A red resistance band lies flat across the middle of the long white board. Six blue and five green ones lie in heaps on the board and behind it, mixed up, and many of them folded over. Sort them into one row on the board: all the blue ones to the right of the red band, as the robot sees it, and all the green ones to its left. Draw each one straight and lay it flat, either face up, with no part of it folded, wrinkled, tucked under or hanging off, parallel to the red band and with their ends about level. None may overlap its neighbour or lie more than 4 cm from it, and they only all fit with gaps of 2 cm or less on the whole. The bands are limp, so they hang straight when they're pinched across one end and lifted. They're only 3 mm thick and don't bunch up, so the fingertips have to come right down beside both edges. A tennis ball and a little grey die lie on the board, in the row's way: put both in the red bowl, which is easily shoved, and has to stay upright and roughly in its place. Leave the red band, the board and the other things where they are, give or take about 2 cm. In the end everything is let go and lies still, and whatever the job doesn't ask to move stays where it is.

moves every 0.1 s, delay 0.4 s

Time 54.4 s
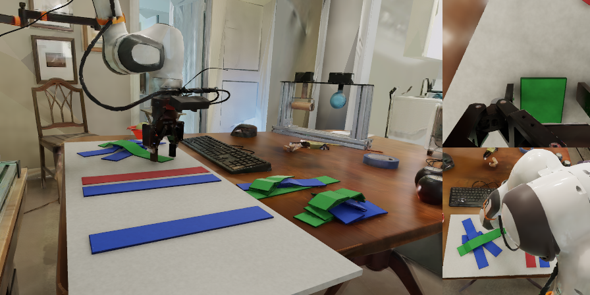C513 R462558454499600500448500415071e407403408

R499498500
R499498499
R499498499
R499498499
R499498499
R499498499
R499498499
R499498499
R499498499
R499498499
R499499499
R498499499
R498500498
R498500498
hold
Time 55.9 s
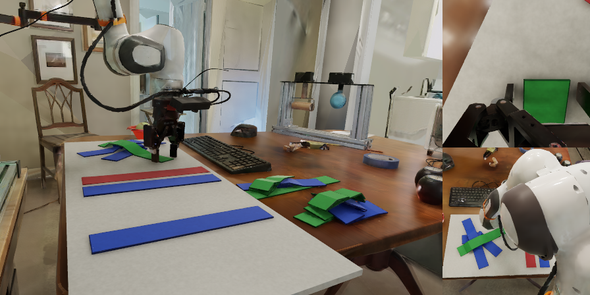C513 R462558454500600500448500415071e407403409

hold
hold
hold
hold
R500500500500500500465
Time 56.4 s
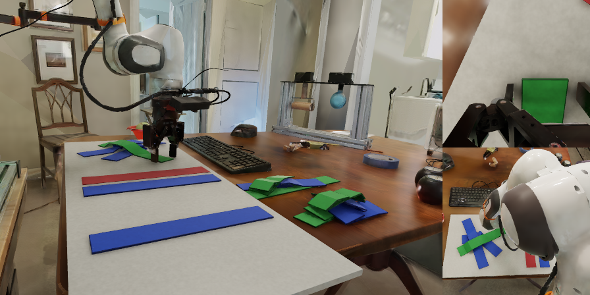C513 R462558454499600500448500415071e407403409

R500500500500500500465
R500500500500500500468
R500499500500500500478
R499498499499500500486
R499499499499500500487
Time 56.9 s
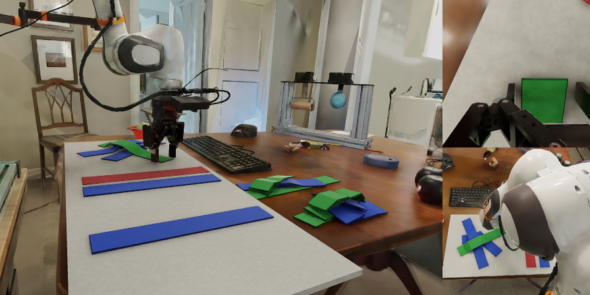C513 R462558454499600500448500415063e407403408

R499499499499500500487
hold
hold
R499496499
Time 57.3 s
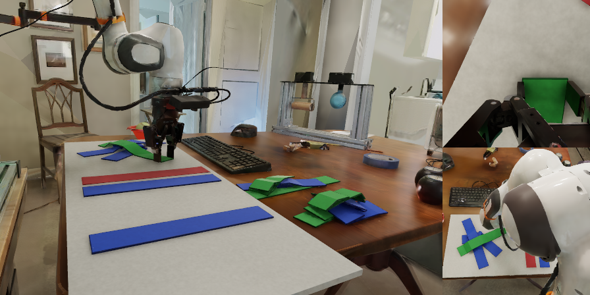C513 R462557454500600501448500415049e407403408

R499493500
R496484501
R494477503
R489464505499502500490
R485455507
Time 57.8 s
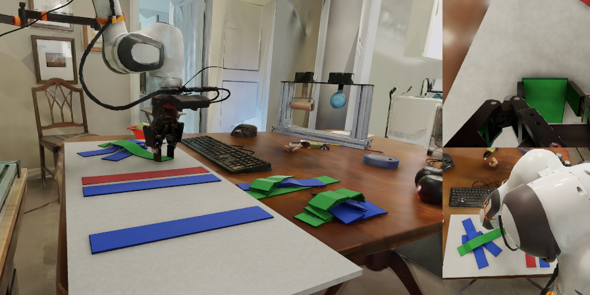C513 R462557454500600501448500415049e406402408

R480442510500504500490
R477432511500504500490
R473421513500505500490
R471413514501506500490
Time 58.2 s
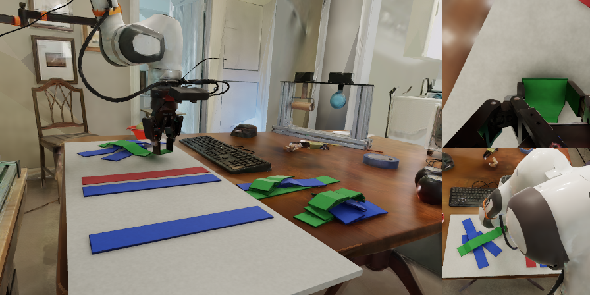C513 R461551455500600500448500415049e403399403

R469408516501506500490
R469405517500507499490
R472406519500508498490
R476409520499509498490
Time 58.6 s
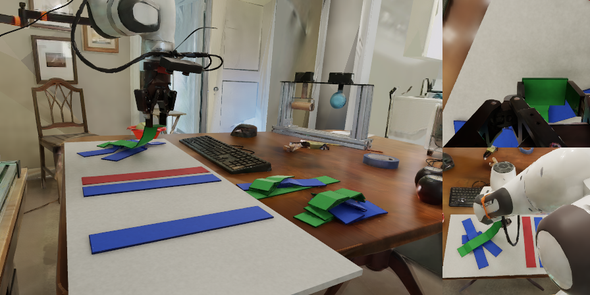C513 R454532460499600499445499416049e396393389

R487418518499513498490
R497427516498518498490
R511440512498525498490
R521449510498530498490
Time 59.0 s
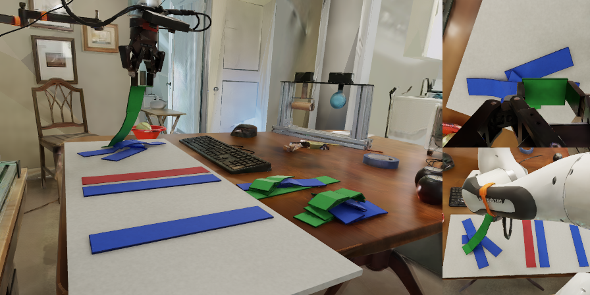C513 R443504465498600501440499420049e388390371

R536462507497537498490
R547471504497542499490
R562483500497550499490
R572493499497555500490
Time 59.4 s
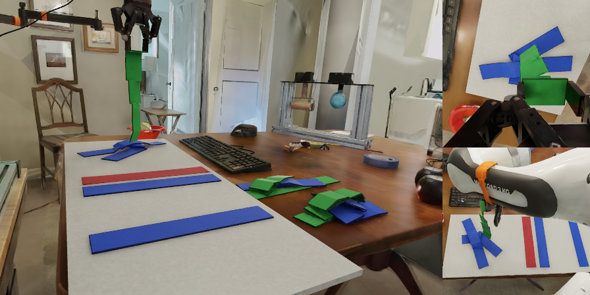C513 R440482468498600502426500432049e385390364

R580501497496559500490
R584505497496561501490
R583508499497560501490
R582510500498559501490
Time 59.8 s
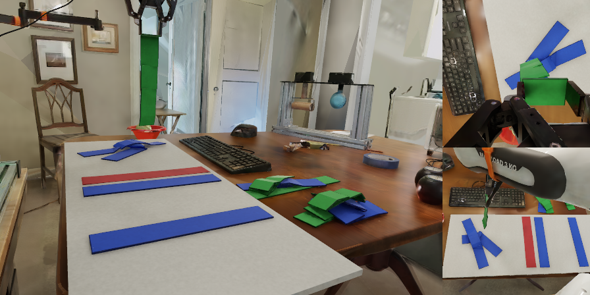C513 R451473467500600503405500470049e385390366

R575515501498555501490
R569520503498550501490
R559529504498543501490
R552535505499537500490
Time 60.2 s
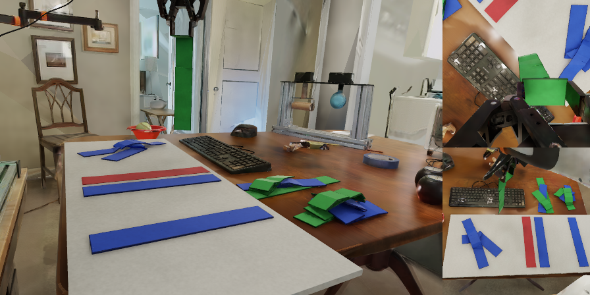C513 R474474462500600502405500530049e390390374

R538541504499529499490
R527543501499524499490
R509543498499516499490
R494544494500510499490
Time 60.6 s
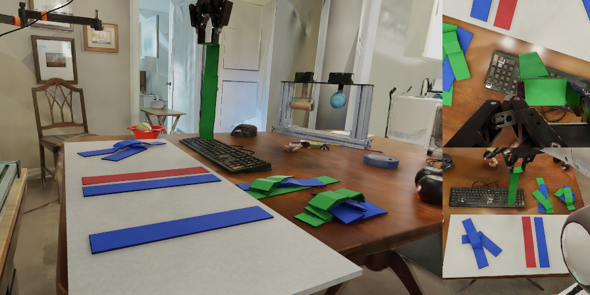C513 R490479458499600501431499572049e397392384

R478540489500506500490
R467536484500504501490
R454528479499502502490
R445522475499501503490
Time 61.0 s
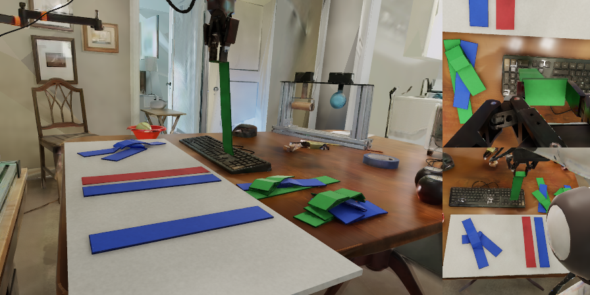C513 R496490457499600499448500585049e401394389

R438521471498501503490
R436521469497501504490
R435525468496501505490
R435529467496500506490
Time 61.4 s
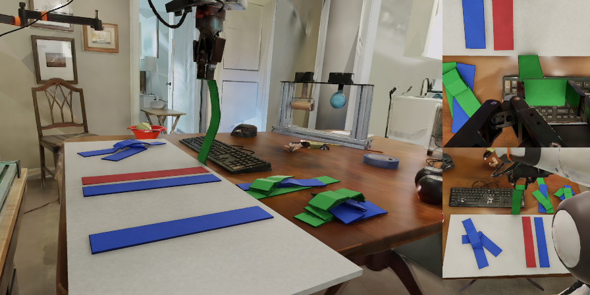C513 R486501451494600497451500587049e399393385

R437536467495500506490
R439541468495500506490
R444546471496501505490
R448549473496501503490e491499498
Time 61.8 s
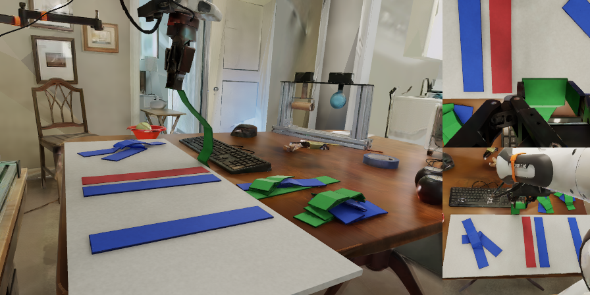C513 R466509441486599494451499587049e393391376

R452550476497501502490e494499504
R456550478498502502490
R462548481
R468547483499503501490
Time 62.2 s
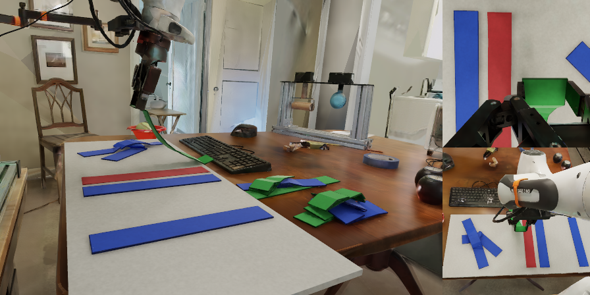C513 R447521431476596488451498587049e390390371

R476544486
R481541489
R487536493
R491532495
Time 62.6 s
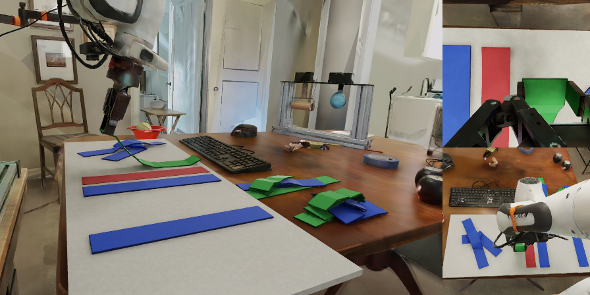C513 R431536423472595486450499587049e389390371

R495526498
R498521501
R501516503
R503512504
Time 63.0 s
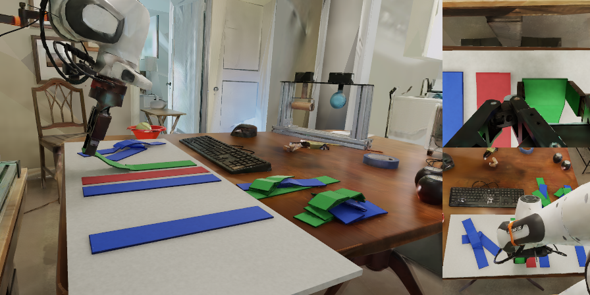C513 R424546418471595486452499588049e391390375

R504509504
R504508504
R505507505
R505507505
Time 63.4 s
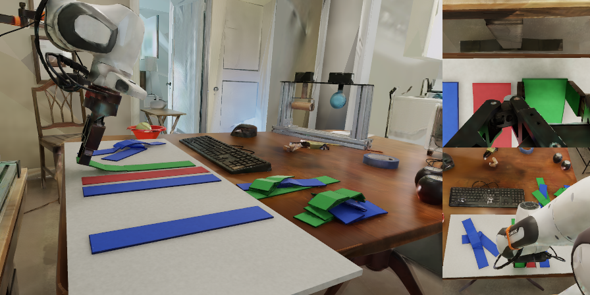C513 R421551417471595485452499588049e393391380

R505506505
R504506505
R504506504
R504504503
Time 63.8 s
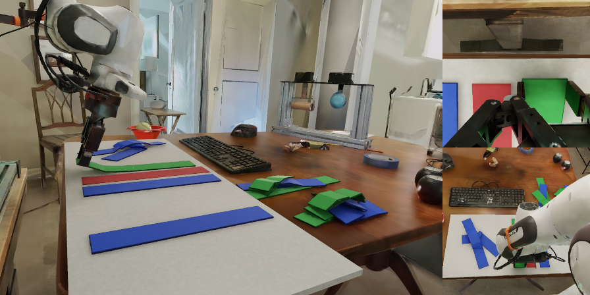C513 R421551417471595485452499588049e394391381

R505502502
R505500502
R504499501
R502499500
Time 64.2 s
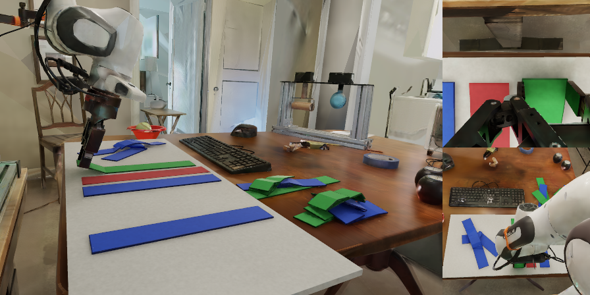C513 R421553418472595485452499588049e394391382

hold
hold
R499499498
hold
